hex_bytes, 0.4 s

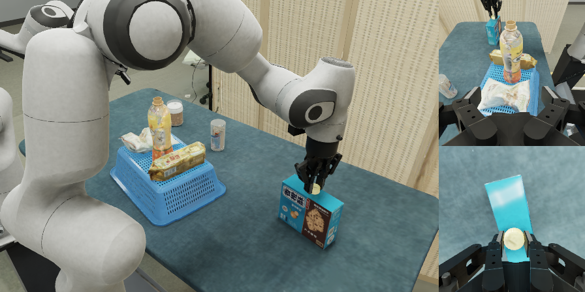R 244 587 699, 0 100 -1, 89 1 46, 28. L -320 447 1004, 63 59 -50, -63 0 -78, 85. Camera 754, 0 55 83, 100 0 0

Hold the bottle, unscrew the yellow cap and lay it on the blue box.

80980087880D80F8006A480080080080080080000A
